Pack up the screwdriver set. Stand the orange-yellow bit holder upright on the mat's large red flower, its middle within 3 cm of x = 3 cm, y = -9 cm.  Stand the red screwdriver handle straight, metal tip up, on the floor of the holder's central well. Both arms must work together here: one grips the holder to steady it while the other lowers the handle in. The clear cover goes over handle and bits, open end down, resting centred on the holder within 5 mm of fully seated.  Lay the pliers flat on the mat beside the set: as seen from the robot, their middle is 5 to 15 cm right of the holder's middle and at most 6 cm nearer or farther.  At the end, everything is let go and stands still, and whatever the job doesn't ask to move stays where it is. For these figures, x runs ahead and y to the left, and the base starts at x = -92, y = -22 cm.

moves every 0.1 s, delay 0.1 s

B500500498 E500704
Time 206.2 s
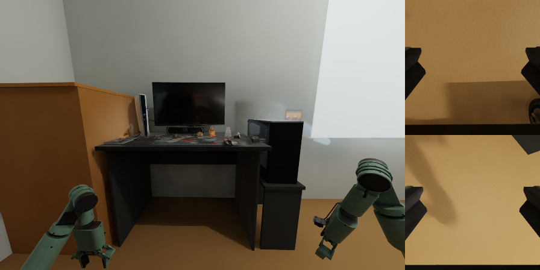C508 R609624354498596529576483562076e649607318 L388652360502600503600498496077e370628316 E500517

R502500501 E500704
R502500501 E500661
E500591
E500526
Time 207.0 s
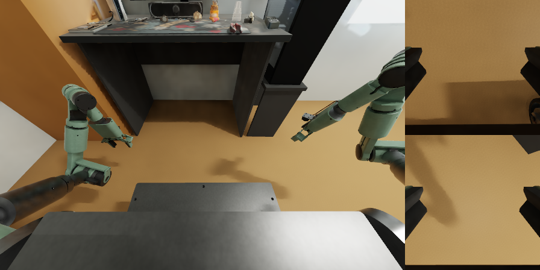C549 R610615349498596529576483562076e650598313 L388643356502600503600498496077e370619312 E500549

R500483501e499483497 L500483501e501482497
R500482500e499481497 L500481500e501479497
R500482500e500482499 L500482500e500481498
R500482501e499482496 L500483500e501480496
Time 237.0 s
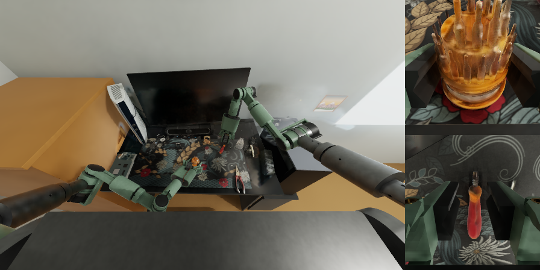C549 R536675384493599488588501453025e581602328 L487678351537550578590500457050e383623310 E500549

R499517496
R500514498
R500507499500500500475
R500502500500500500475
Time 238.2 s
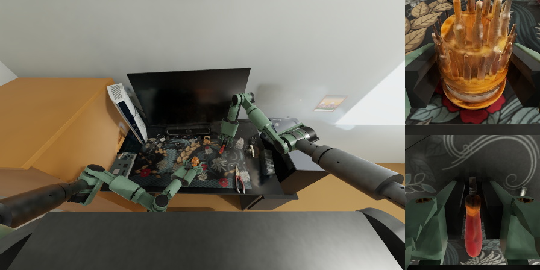C549 R535681383492599488588501453014e580605326 L487678351537550578590500457050e383623310 E500549

R500489500502498501490
R498479499504496502490
R496469497508493504490
R494462495511490505490
R488472490514487507490
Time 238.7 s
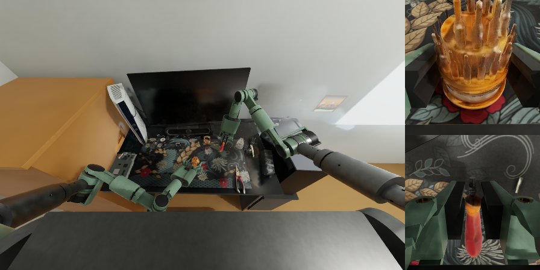C549 R533668382488599498592511463014e583610322 L487678351537550578590500457050e383623310 E500549

R483481488517485508490
R482485486517485509490
R483489484516485509490
R482488485517484509490
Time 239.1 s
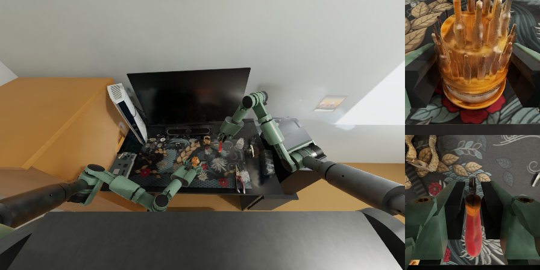C549 R525661377473594519595529490014e591621311 L487678351537550578590500457050e383623310 E500549

R481488485518484508490
R482487485518484508490
R482487486517484509490
R482487486517485509490e522517467
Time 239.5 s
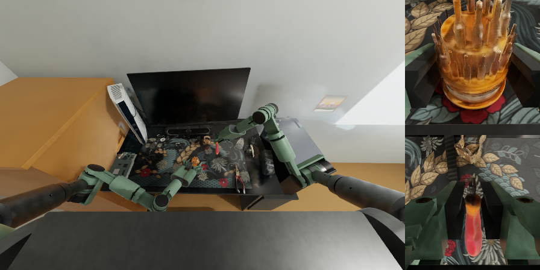C549 R517655371455582536589539522014e600630298 L487678351537550578590500457050e383623310 E500549

R482487485517485509490e522515467
R481487485517484509490
R482487485517484509490
R482487485517485509490
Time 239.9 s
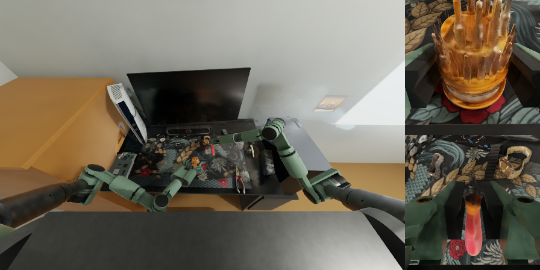C549 R508648365436564543575539554014e610635286 L487678351537550578590500457050e383623310 E500549

R482486486517485509490
R482487485516485509490
R483488486516485509490
R482487485517485509490
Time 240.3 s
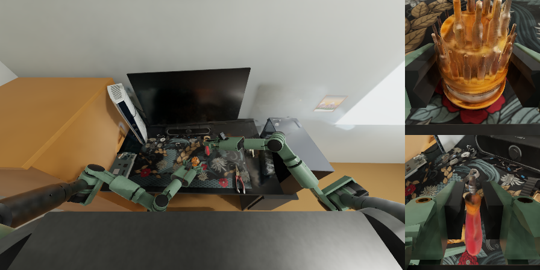C549 R500642359419543540554528579014e621635279 L487678351537550578590500457050e383623310 E500549

R482487485517485509490
R480490485516485509490
R479495484515485509490
R480499485512488507490
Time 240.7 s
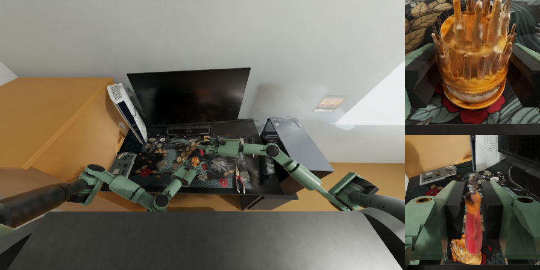C549 R490638351406522526529507596014e627634278 L487678351537550578590500457050e383623310 E500549

R482500487509491506490
R486501490506493505490
R490500493503495504490
R495500497502498502490
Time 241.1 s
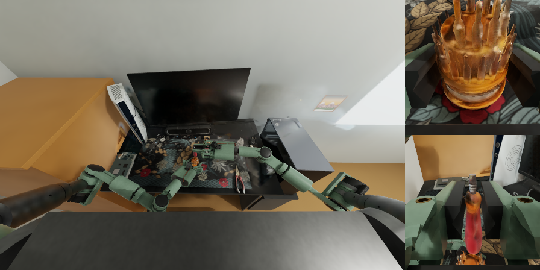C549 R485638347403514519519499598014e624635278 L487678351537550578590500457050e383623310 E500549

hold
hold
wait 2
R501507501
R501514500499500499490
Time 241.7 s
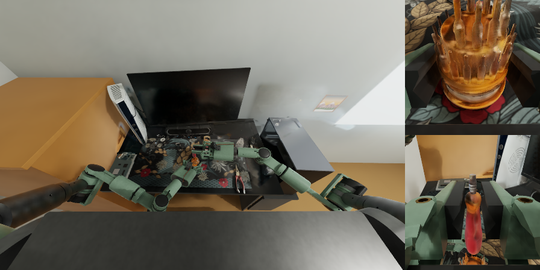C549 R485639347403513519519498598014e622636277 L487678351537550578590500457050e383623310 E500549

R500518499
R500519500
R500521500
R500520500
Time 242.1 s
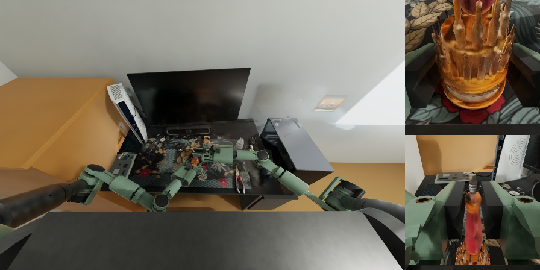C549 R485648347403514519519499598014e619637274 L487678351537550578590500457050e383623310 E500549

R500520499
R500520500
R499516500
R499511500
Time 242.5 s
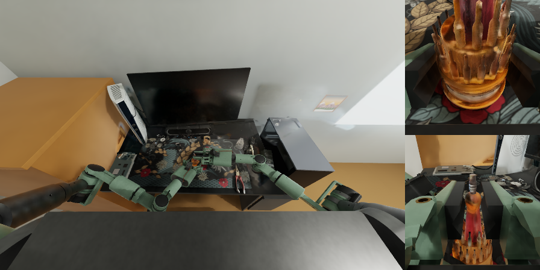C549 R485656347403514519519500598014e616639271 L487678351537550578590500457050e383623310 E500549

R500509500
R500509500
R500505499
hold
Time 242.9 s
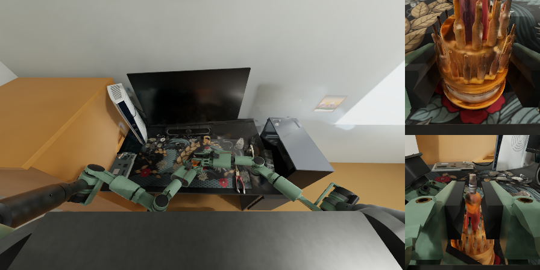C549 R485660347403514519519500598014e614639270 L487678351537550578590500457050e383623310 E500549

hold
hold
R500499501500500500514
R500499500500500500514
R500499500500500500513
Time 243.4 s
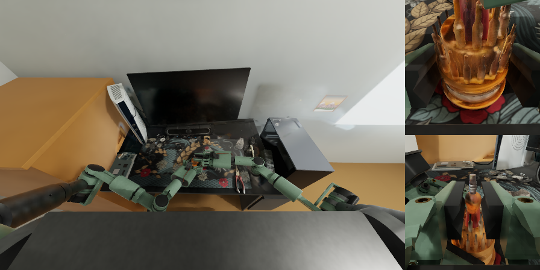C549 R485660347403514519519500598022e614639270 L487678351537550578590500457050e383623310 E500549

R500500500500500500505
hold
hold
hold
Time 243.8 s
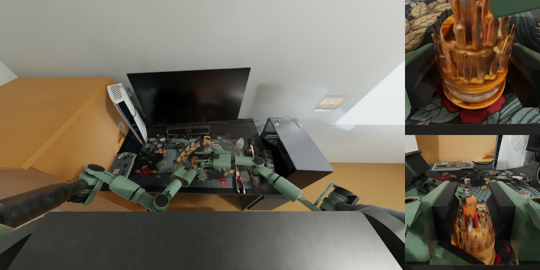C549 R485660347403514519519500598026e615639270 L487678351537550578590500457050e383623310 E500549

R507493499
R514486498
R520484500499500498500
R525486503498501495500
R531492511496503486509 L500499500500501499521
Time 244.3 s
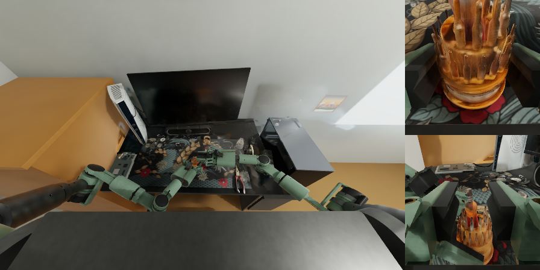C549 R493654347403517519520503598026e624636273 L487678351537550578590500457050e383623310 E500549

R537497519494505479509 L500499501500501500521
R541498525495505477514 L500499501500500500518
R541498525495504476509 L500499500500500500505
R541497525494504475512 L497496494
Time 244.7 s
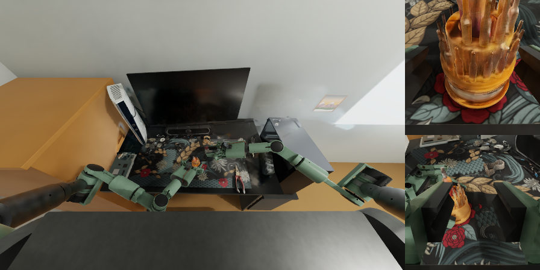C549 R508653354416550521529509595039e639625290 L487678351537550578590500457069e382623309 E500549

R540496525495504476509 L495492488
R540496525494505477512 L492489482
R540496524493505477509 L490486479
R540495524492505477512 L490487479500500500505
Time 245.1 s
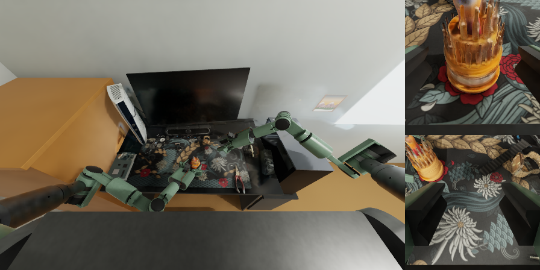C549 R525653362439578518538508592051e639612310 L484673344538550578590500457069e381624307 E500549

R539495524492505477509 L491488481500500500505
R539494524492505477513 L493490485500500500506
R538494523492505477509 L495493489
R539498522492505477512e464480528 L497496495
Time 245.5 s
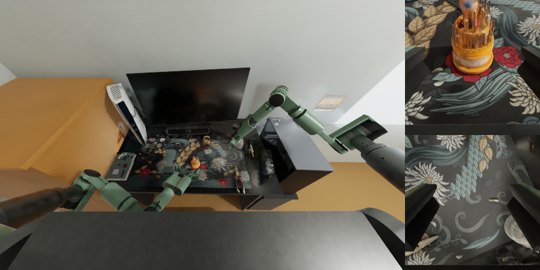C549 R544652372471595509547506588064e630600326 L481669338537550578590500457073e379626305 E500549

R539501522492505478508e463485521 L499499498
R530506517494503485508 Le496502495
R524512512496502491505 Le496502495
R517510508498502494500
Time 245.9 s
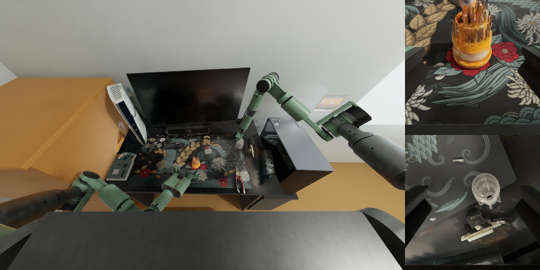C549 R558656380496600501553502585072e619594334 L480670336538551578590500456073e379627303 E500549

R513508506499501495500e489507497
R507504504e490508496
R501502500
hold
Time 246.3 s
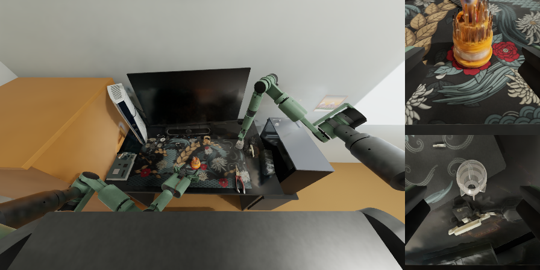C549 R561657381499600500554500584072e618596333 L481670336538550578590500456073e378627303 E500549

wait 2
R501510499499500500494
R502521498499501500494
R502528498500501500490
R501530499500500500494e495520487
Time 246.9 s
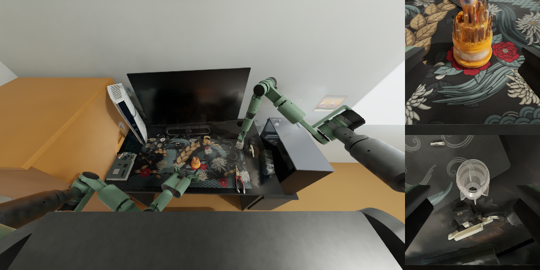C549 R562666381499600500554501584063e617600331 L481669336538550578590500456073e378627303 E500549

R500532499e492521486
R500531498
R500524498
R500518499
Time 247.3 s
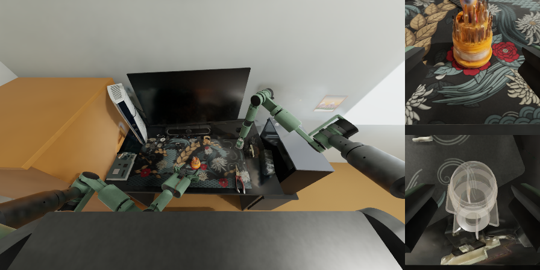C549 R562677380499600499554501584062e615605327 L481669336538550578590500456073e378627303 E500549

R500509500500500500473
R500501500500500500473
R500499500500500500480
R500500500500500500493
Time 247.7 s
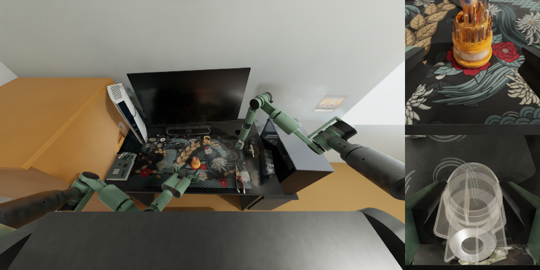C549 R562679380499600499554501584043e615606326 L481669336538550578590500456073e378627303 E500549

R500500500500500500493
R500499500500500500493
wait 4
R498490500
R498481499
R493469497500502500490
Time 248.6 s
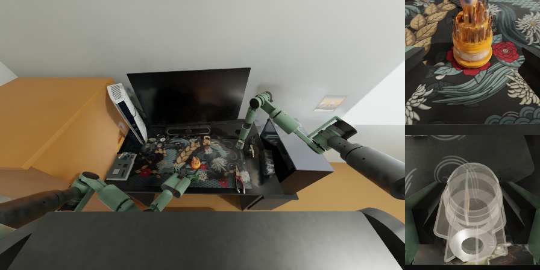C549 R561676380499600499554501584043e614605327 L481669336538550578590500456073e378627303 E500549

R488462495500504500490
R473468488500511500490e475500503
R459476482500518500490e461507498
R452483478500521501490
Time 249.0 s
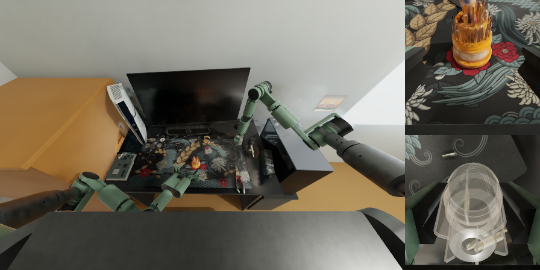C549 R551662375500600499568501573038e606603329 L481669336538550578590500456073e378627303 E500549

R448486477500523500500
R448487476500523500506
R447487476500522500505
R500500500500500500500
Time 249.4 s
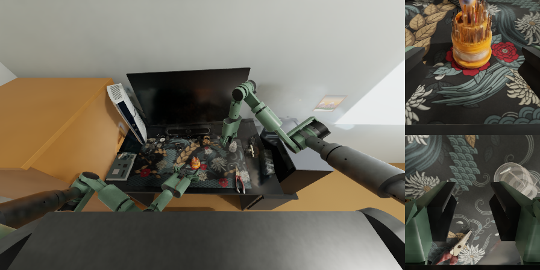C549 R529657366499600499590501544032e590605328 L481669336538550578590500456073e378627303 E500549

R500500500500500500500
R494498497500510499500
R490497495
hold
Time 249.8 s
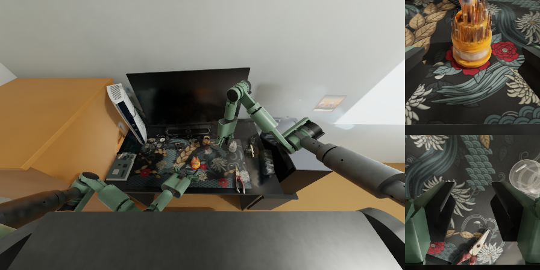C549 R529657366499600499590501544032e587605327 L481670336538551578590500456073e378627303 E500549

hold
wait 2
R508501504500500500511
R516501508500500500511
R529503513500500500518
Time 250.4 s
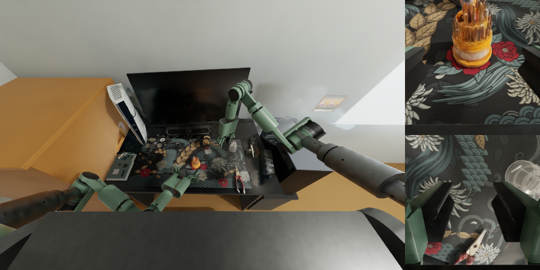C549 R534657368500600499590501544043e591606328 L481670336538551578590500456073e378627303 E500549

R538504517500500500513
R536506516500500500517e521505497
R530508514500500500511e516506495
R519515508500501500507
